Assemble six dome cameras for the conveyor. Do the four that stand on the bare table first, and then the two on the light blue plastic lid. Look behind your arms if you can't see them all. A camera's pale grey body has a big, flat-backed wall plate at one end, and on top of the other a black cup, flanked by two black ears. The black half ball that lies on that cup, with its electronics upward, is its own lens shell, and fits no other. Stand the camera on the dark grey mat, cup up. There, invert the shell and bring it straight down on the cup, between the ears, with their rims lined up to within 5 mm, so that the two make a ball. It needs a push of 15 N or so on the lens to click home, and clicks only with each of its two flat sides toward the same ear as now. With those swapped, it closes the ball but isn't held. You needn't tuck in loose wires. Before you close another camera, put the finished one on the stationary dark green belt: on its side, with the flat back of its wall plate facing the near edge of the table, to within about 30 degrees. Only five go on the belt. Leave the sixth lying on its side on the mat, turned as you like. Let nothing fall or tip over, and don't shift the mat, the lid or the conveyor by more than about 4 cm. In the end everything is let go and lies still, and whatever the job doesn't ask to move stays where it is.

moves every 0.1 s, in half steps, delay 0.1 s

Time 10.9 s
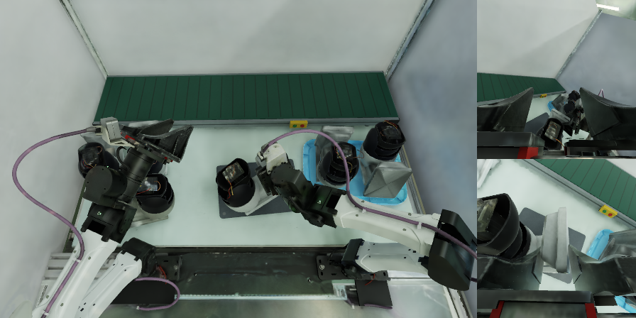C559 R523695355465544583587482546043 L467635357547465581562448441087

R526488504511534524490
R522492504511530524490
R517490505512526522490
R512486508512522522490
R509478511514522523490
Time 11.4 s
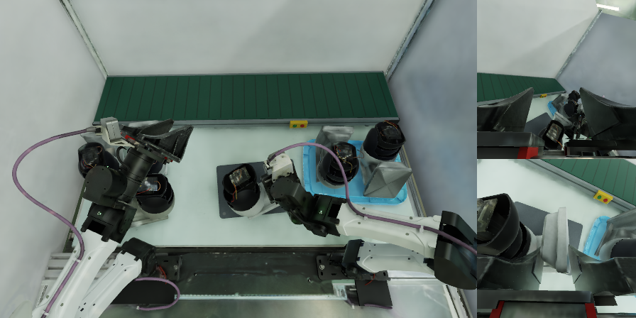C559 R528700352474544586591483537043 L467635357547465581562448441087

R507476511513520525490
R507478511514520523490
R507480511512520522490
R507478512513520520490
R504478514513518520490
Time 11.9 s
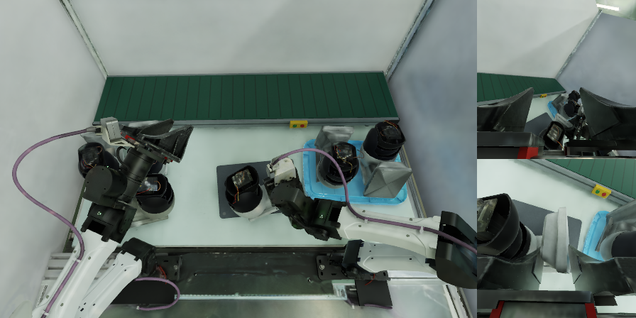C559 R530702350477543587593484533043 L467635357547465581562448441087

R504476516513516519490
R501476517511514518490
R501474517511514518490
R501476517511514518490
R501474519511514518490
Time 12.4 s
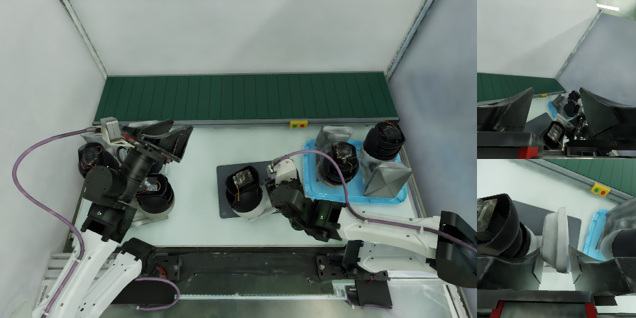C559 R530702350478543588594485531043 L467635357547465581562448441087

R499474516512512516490
R497474516512508516490
R493476515510506516490
R491478510507504512490
R489482507503500509490
